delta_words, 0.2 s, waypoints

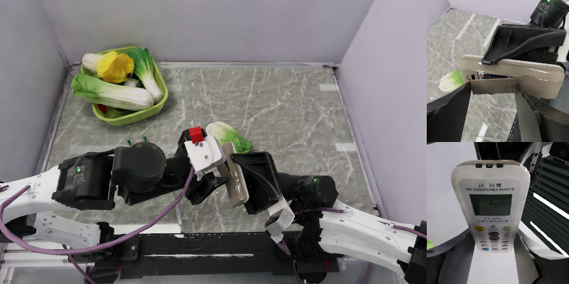R 50 562 270, -85 -50 -17, 48 -87 11, 49. L 23 536 262, 87 26 43, 41 12 -90, 56. Camera 961, 2 86 51, 100 -3 0

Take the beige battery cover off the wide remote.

R up 2 near 1 cw 1 tipright 1 close 43 L right 1 down 2 near 5 tipnear 1 cw 2 close 5
